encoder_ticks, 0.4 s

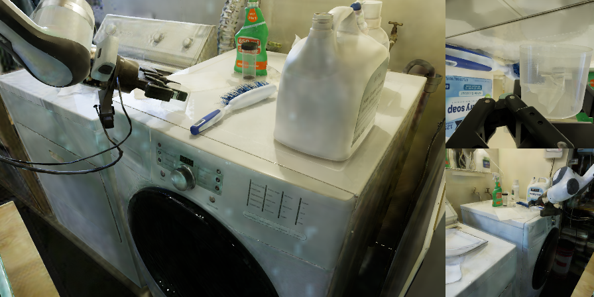R joints -8 -9 15 -148 -128 149 148, 554 13 53, 83 -33 -45, 37 93 0, 63. Camera 164 -586 347, 55 63 -55, 74 -67 -3
1958,1944,2217,362,595,3748,3733,63

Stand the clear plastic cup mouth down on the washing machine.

1965,1930,2222,330,595,3736,3748,62
